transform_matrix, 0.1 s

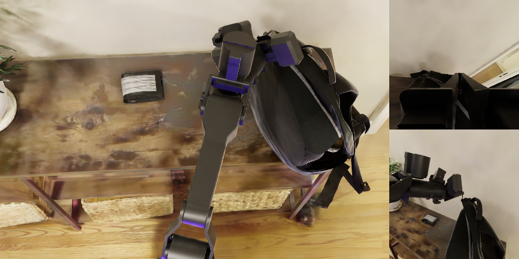R 427 -213 699, 76 -58 -29, -30 -71 64, 3. Camera -124 -3 1530, 40 -4 -92, -10 -100 0
matrix: 0.576 -0.301 0.760 0.427 0.397 -0.710 -0.581 -0.213 0.715 0.637 -0.289 0.699; gripper: 0.003

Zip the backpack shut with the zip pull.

matrix: 0.609 -0.261 0.749 0.437 0.432 -0.682 -0.590 -0.211 0.664 0.683 -0.302 0.691; gripper: 0.000
